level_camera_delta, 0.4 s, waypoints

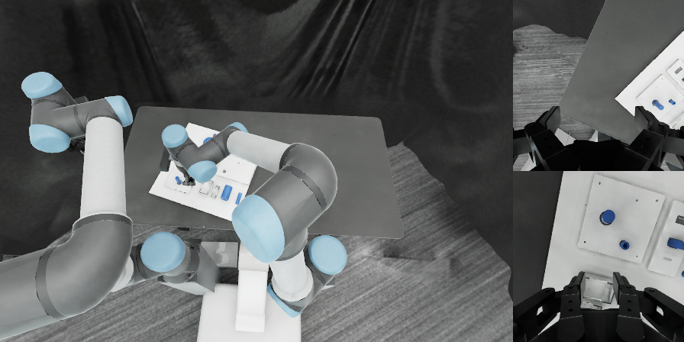R -239 964 473, 0 100 0, 6 0 100, 34. L -521 783 493, 0 100 0, 91 0 41, 85. Camera 1056, 1 89 46, 100 -1 0

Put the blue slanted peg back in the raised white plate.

R437497514500409500499 L500500500500500500499
